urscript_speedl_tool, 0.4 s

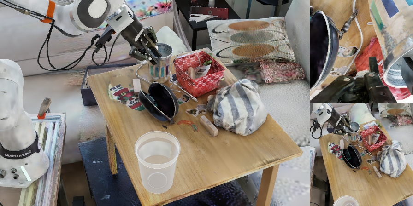R -9 750 1073, 59 81 -9, 43 -22 88, 30. Camera 867, -1 66 75, 100 1 0

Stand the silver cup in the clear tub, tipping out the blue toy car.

speedl(in_tool([0.000, -0.001, 0.002, 0.00, 0.00, 0.00]), a=5)
rq_move(165)
